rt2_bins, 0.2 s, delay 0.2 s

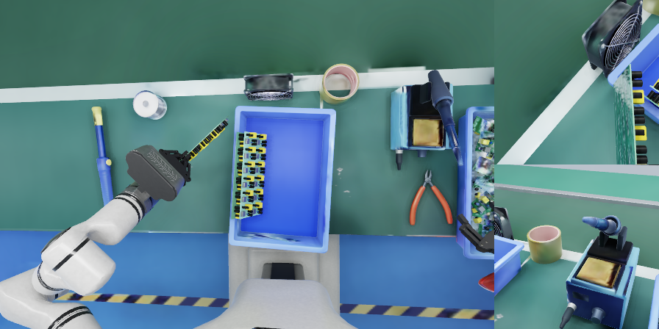R 227 -411 169, 73 32 -60, 38 -92 -2, 62. L 358 211 183, 42 -20 -88, -74 -64 -21, 2. Camera 355 -11 865, -2 12 -99, -2 -99 -12

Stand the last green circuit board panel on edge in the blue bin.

0 128 128 128 128 128 128 0 120 93 140 123 151 157 255
